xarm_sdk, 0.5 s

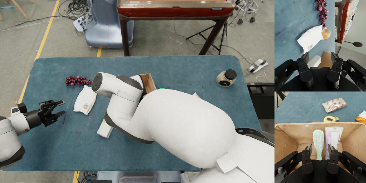R 522 -42 133, 17 -55 -82, -96 -29 0, 45. L 450 381 139, 58 -63 -52, 52 -20 83, 60. Camera 230 -15 859, 41 2 -91, 2 -100 -1
right.set_servo_cartesian([521.6, -41.9, 132.7, -180.0, -34.8, -73.0])
right.set_gripper_position(450)
left.set_servo_cartesian([449.9, 381.3, 139.4, 121.8, 11.9, 50.0])
left.set_gripper_position(597)

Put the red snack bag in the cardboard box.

right.set_servo_cartesian([513.1, -13.3, 175.5, -180.0, -34.8, -73.0])
right.set_gripper_position(456)
left.set_servo_cartesian([451.4, 383.2, 110.9, 121.5, 12.2, 49.6])
left.set_gripper_position(596)
